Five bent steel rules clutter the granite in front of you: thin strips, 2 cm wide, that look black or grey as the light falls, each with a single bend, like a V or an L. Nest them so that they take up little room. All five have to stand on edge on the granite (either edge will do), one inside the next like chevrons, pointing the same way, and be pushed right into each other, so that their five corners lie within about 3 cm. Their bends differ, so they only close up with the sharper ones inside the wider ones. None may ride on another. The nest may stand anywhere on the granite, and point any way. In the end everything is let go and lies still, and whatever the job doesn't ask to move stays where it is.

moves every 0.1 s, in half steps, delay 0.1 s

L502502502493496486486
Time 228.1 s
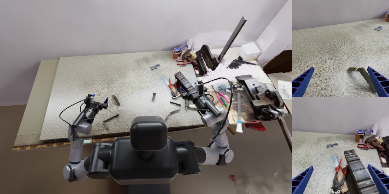C562 R569714389470526592595502531104e609738284 L416745386526526593597498474104e393752262

L506504504488492475486
L510506507481484457478
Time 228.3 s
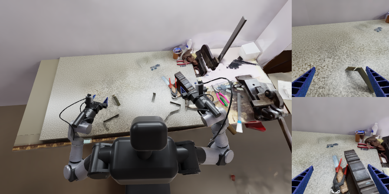C562 R569714389470526592595502531104e609738284 L417746386525528593597491476094e393753263

L515512509475478443484
L519512509475478443478
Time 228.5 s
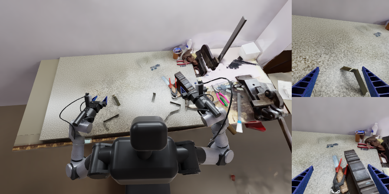C562 R569714389470526592595502531104e609738284 L417747386524530592596477482083e394755265

L519514509475478443485
L517518511476474441478
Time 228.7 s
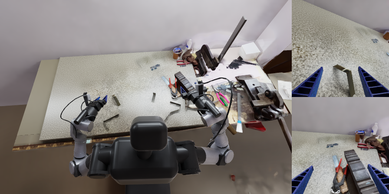C562 R569714389470526592595502531104e609738284 L420749387523535591587450497066e398758270

L515520511477472443485
L519524509475472443478
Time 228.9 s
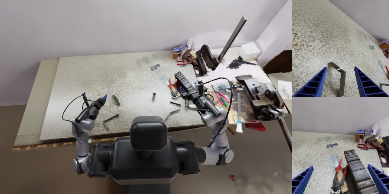C562 R569714389470526592595502531104e609738284 L421752388522539590573432511051e401761274

L517524509475472443485
L517526509477470443478
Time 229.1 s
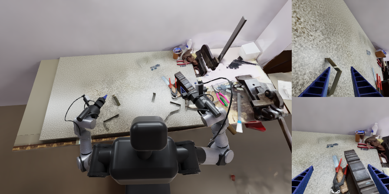C562 R569714389470526592595502531104e609738284 L423754389521543588555420526037e405763277

L517528511477468445485
L519532509477468445492
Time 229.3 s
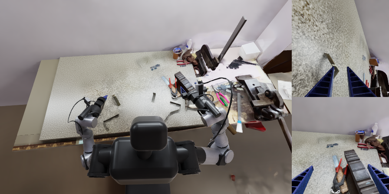C562 R569714389470526592595502531104e609738284 L424757390520547586533414539023e410765280

L519534509477466445500
L517538509477464445500
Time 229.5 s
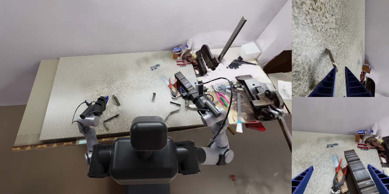C562 R569714389470526592595502531104e609738284 L426761391519550584509414550019e416768283

L519538509479464447500e528508506
L514532507483470459500e506502498
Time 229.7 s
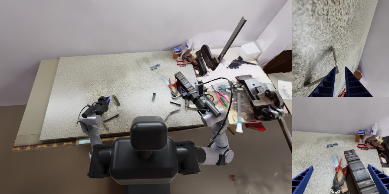C562 R569714389470526592595502531104e609738284 L427765392518554583483419556019e420769285

L510528503486480473500
L506514502493490486500
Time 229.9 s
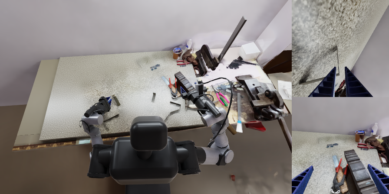C562 R569714389470526592595502531104e609738284 L428768392517556581467426558019e421769284

L502502502e494498500
Le490498499
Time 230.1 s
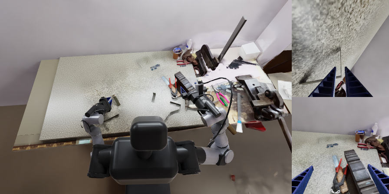C562 R569714389470526592595502531104e609738284 L429769392517557580463428559019e422770284

hold
hold
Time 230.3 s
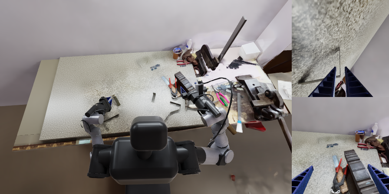C562 R569714389470526592595502531104e609738284 L429769393517557581463428558019e421769284

hold
R494500498488492495486 L511508513498504498500
R488498497477482491486 L520516529498506496500
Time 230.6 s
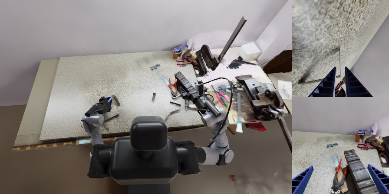C562 R569714389470526592595502531104e609738284 L429769393517557581463428559019e421769284

R484502497465472482479 L518514533e477490515
R480516495452464475485 L514516529e473490510
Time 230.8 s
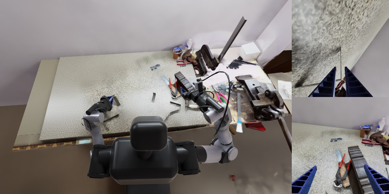C562 R567715388465535587593501537091e612732287 L431771395519557580463429560019e422769286

R482528497450464471480 L507514516
R482544497452464469486 L504506508
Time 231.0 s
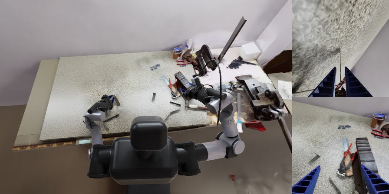C562 R563717387456557569585500553074e616714295 L432773398520557579463429560019e418768287

R482564495456464463480 L500498506500500502482
R482576495458464460485 L500498504500500500482e478492499
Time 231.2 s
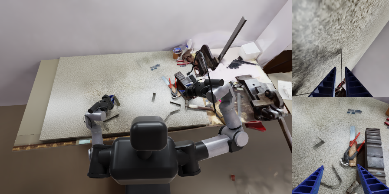C562 R562721386455570556578501562064e616704301 L433774399520558579463429560019e418768287

R474592494459460458479 L500498502500500500495e474492496
R472604496463460456486
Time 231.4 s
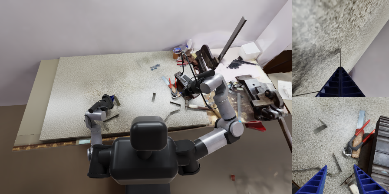C562 R560733385463587533566500575047e608700314 L433773399520557579463429560003e416767287

R472624494467460452480e425506583 L500488500
R474638494471460450486e422512571 L498476500
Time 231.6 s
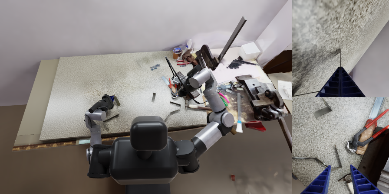C562 R557745385474595516554500584035e600702325 L433773399520558579463429561003e415767287

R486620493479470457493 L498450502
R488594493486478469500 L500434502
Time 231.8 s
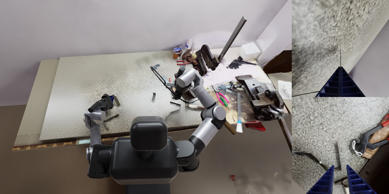C562 R554759384490599505542500591025e593703331 L433771399520558579463430561003e415766289

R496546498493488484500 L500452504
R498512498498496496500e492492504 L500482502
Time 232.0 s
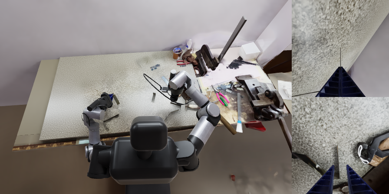C562 R553767384499600501536500593025e588706334 L433765399520558579463430561003e413765292

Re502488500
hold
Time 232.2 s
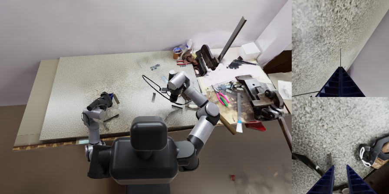C562 R553767384500600500535500594025e588705335 L433764399520558579464429561003e413764292

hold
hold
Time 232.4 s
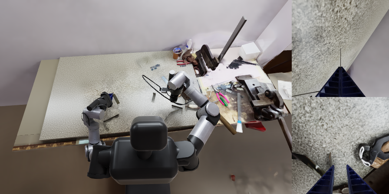C562 R553767384500600500535500594025e588705335 L433764399520558579463429561003e413764292

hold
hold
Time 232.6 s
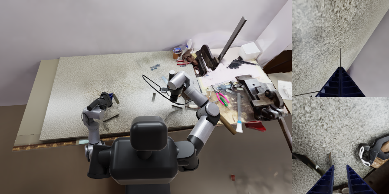C562 R553767384500600500535500594025e588705335 L432763399520558579463429561003e412764292

hold
R505502484500494500500 L512490493509512509498
R512502465500488498500 L523480485519524517498
R512510463498492500500 L538472472530540528498
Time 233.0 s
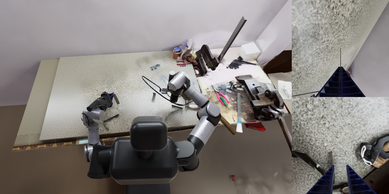C562 R554767382501600501533499595025e590705334 L434761398522555581471425559003e411764290

R508516469e527478480 L550468463538552538498
R505526484e517478487 L552472461540554540498
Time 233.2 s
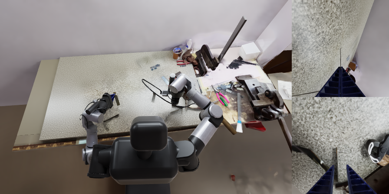C562 R555768378500600500530500595025e592704332 L440758395531547583490415552003e408764286

R506530496 L552478461540552540498
R500536498 L550486461540552540498
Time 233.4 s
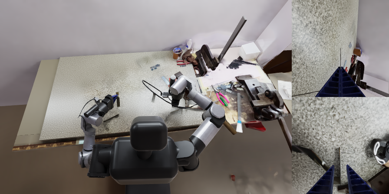C562 R556771377500600500530500595025e594703330 L446754391541539582513408537003e404762281

R500540498 L552490459538554540498
R500528498 L550500461538552538498
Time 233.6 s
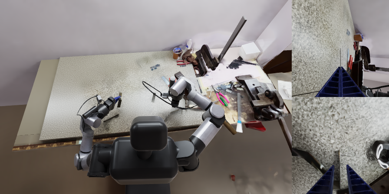C562 R556775377500600500530500595025e594704330 L452752387553533578533407517003e400760277

R500512498e500486500 L550502463540552538498
R500504500500500500475e500480500 L550512463538552540498
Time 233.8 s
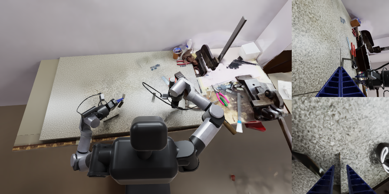C562 R556777377500600500530500595025e594704330 L457752382564530571548412494003e397757277

R504498502502500498475 L552512463540554540498
R500500500500500500490 L554518463540556540498
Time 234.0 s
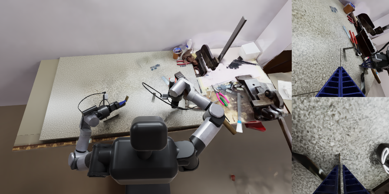C562 R556777377501600500530500595006e594702330 L463753378572530562557423471003e394755278

L552522463540554540498
R500488500 L554528463540554538498
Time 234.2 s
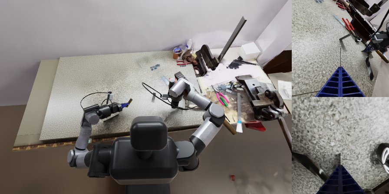C562 R556777377501600500530500595002e594702330 L469755374580533551559439447003e393754282

R498476500 L554534461540554540498
R500452502 L554540461540554540498
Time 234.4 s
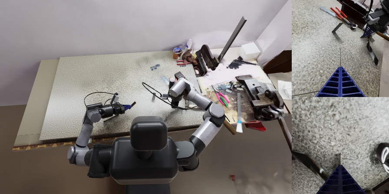C562 R556777377500600500530500595002e594702330 L473757370583536542556453432003e393753285

R500436502e498456498 L554544461540556540498
R500458504e500462498 L544542469532546534498
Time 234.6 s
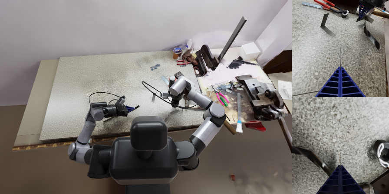C562 R556771376500600499530501595002e594699330 L480763365584545529542477412003e394751291

R504488504 L537534476526536527498
L523524483517524517498
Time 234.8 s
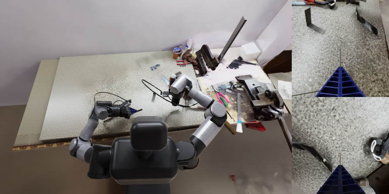C562 R556767377500600500530500595002e594696330 L484766363583551522532489406003e394751295

L515514489511516509498
L508520496506508506498
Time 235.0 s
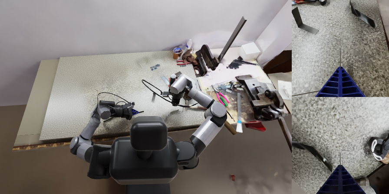C562 R556767377501600500530500595002e594696330 L486769360581556518522498403003e395750298

L502528500
Re500482498 L500530500
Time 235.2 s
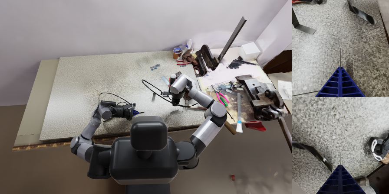C562 R556767377500600500530500595002e594695330 L487772360581557517520501402003e396750298

Re498480498 L500526500
L500516500
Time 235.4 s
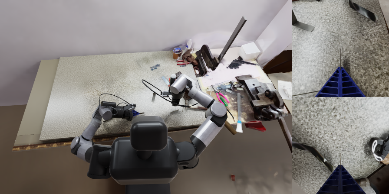C562 R556767377500600500530500595002e594694330 L487774360581557517520501402003e396751297

L500508500
L500504502
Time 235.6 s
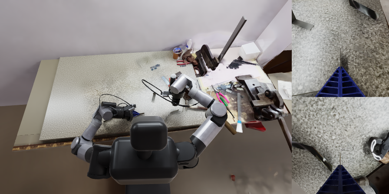C562 R556767377500600500530500595002e594693330 L487776360581557517520500402003e396752297

hold
hold
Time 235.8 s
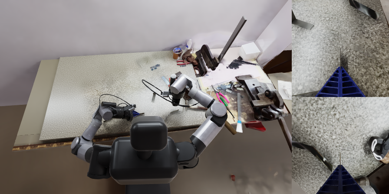C562 R556767377501600500530500595002e594693330 L487776360581557517520500402003e396752297

hold
hold
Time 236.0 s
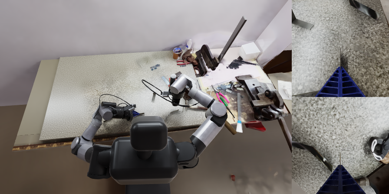C562 R556767377500600500530500595002e594693330 L487776360581557517520500402003e396752297

hold
hold
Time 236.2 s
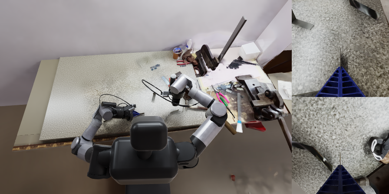C562 R556767377500600500530500595002e594693330 L487776360581557517520501402003e397752297

R486498497500516500498 L500500500500500500514
R474496496500532500498 L500500500500500500511
R455494493500550500498 L500498500500500500508
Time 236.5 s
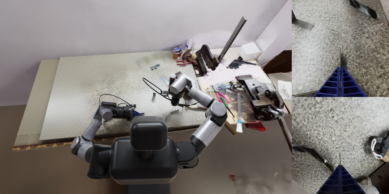C562 R554767377500600500539500592002e593693330 L487776360581557517520501402010e397752297

R443494489500566500498 L500494500
R437494490498570500498 L494474498
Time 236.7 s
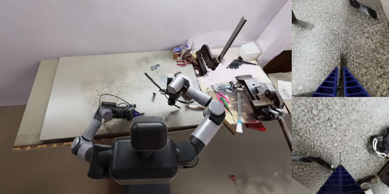C562 R549766376500600500559500581002e590693332 L487776360581557517520500402014e396752297

R441494490498570500498 L488454497
R441496490500570500498 L468458498499496510500
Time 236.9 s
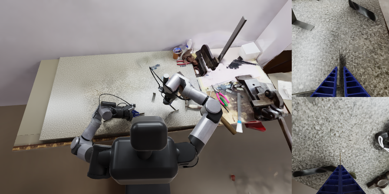C562 R543765375500600500579500562002e587693335 L486773360581557517520500402014e396751297

R439498490500568500498 L454470495493494520500
R437500490500568500498 L427470492490492535505
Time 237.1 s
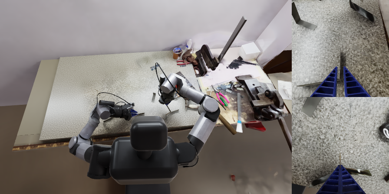C562 R537765374500600500592500538002e583693337 L482770359577561517522498403014e393747299

R439500492500570500498 L405466490487488545505
R439502492500570500498 L397470490485488549506
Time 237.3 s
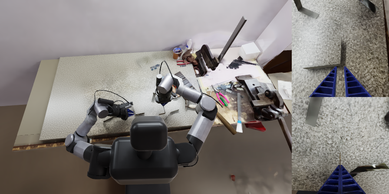C562 R530765373500600500599500512002e580692338 L473767358567572516527496404017e389740303

R439502490500568500498 L399478488485488549500
R439504490500568500498 L397488488485486549500
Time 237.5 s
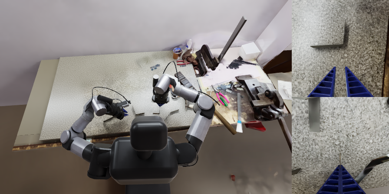C562 R524765372500600500599500484002e577692340 L462765356552584514532496405021e387732307

R439506490500570502498 L397496488485488549500e481404523
R439508490500570502498 L397506488483488549500e485408519
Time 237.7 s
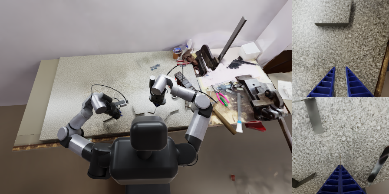C562 R517766371499600500591501458002e573692341 L452764354535593510537496407022e385723310

R439508488500568500498 L393514488483486551500
R437508488500568498498 L419514489486488539500
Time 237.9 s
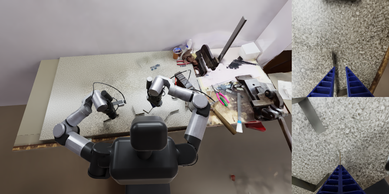C562 R511766370499600500576501435002e570692342 L440765353517598505542498409022e384715312

R439510490502568498498 L442512494492492529500
R451510493502556500498 L470506498495496514500e496462502
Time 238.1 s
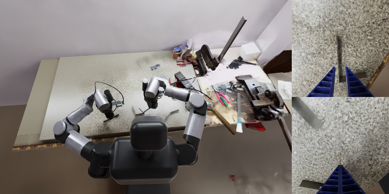C562 R506767369499600500561500421002e567692343 L434766352507600502545499411022e385713313

R461510492500544500498 L494500498e492456496
R472508496500530500498 L496496502
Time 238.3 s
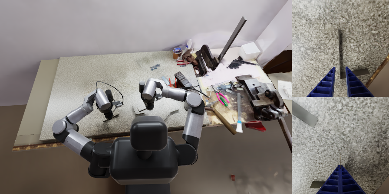C562 R500768368500600501541501409002e564692344 L431768351501600499546499411022e384710314

R480504499502520500498 L498498500
R492502500502510500498
